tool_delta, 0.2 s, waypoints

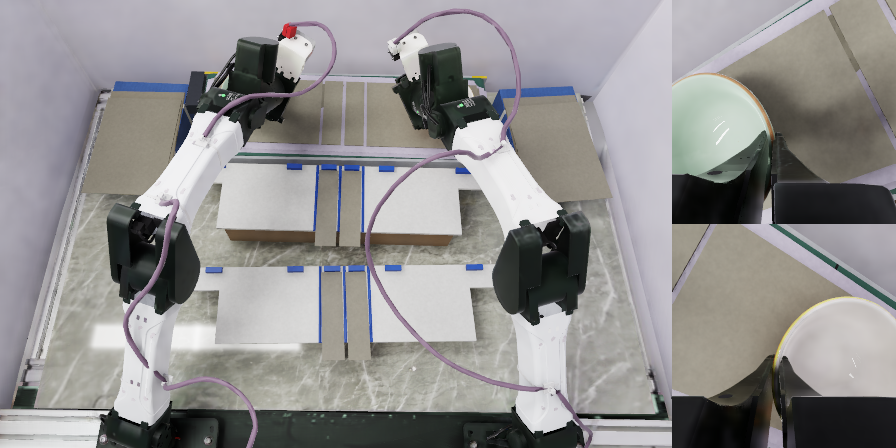R 156 762 588, -17 64 74, 87 -25 42, 7. L -115 755 603, 21 63 75, 86 25 -45, 7. Camera 914, 0 91 41, 100 0 0

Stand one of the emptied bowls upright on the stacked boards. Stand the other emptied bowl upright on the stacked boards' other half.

R504495505500504498493 L499507506499502501493
